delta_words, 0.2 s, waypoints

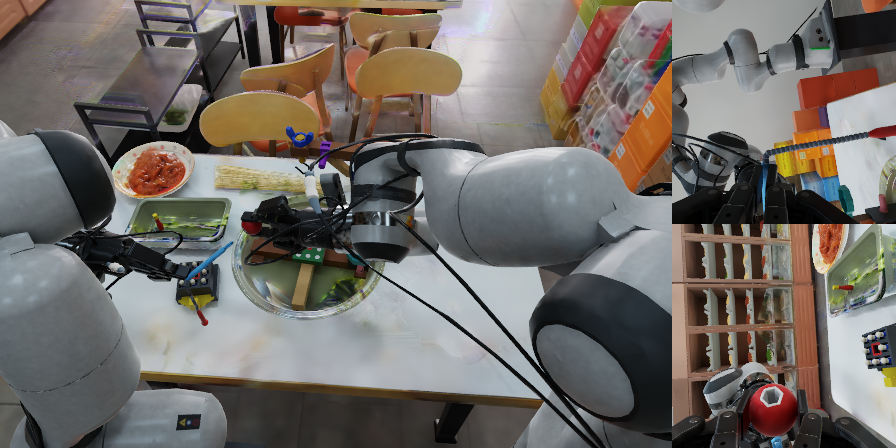R -163 657 534, -94 23 24, 21 97 -7, 40. L -276 674 434, 97 6 -25, -1 98 21, 8. Camera 952, 0 78 63, 100 0 0

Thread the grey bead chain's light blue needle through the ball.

R right 0 tipaway 0 close 39 L left 1 down 2 away 1 tipaway 0 close 8
